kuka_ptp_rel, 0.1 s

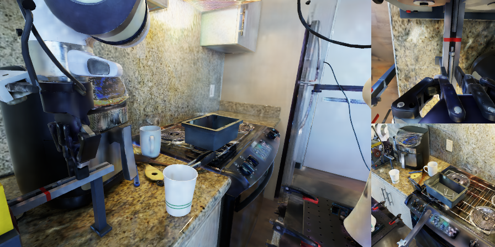R joints 29 26 8 -98 -4 124 128, 539 390 140, 0 0 -100, 100 0 0, 17. Camera 205 535 319, 53 -81 -25, -83 -55 3

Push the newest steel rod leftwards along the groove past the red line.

PTP_REL {A1 -0.08, A2 -0.28, A3 0.03, A4 0.17, A5 0.06, A6 -0.49, A7 -0.19}
GRIP(55.0)
